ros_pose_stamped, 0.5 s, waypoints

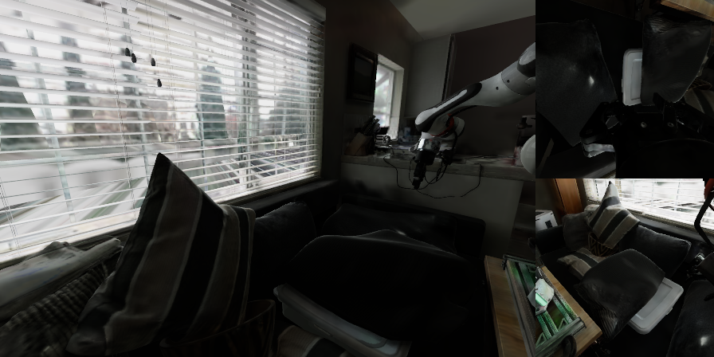R 373 -482 586, 10 40 -91, -1 91 40, 69. Camera 218 712 858, 66 -72 -22, -74 -67 -2
pose: {position: {x: 0.3727, y: -0.4819, z: 0.5860}, orientation: {x: 0.003, y: 0.977, z: 0.207, w: 0.051}}
gripper: {position: 0.0688}

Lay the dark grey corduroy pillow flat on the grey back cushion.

pose: {position: {x: 0.3768, y: -0.3589, z: 0.4415}, orientation: {x: 0.073, y: 0.901, z: 0.418, w: 0.095}}
gripper: {position: 0.0685}
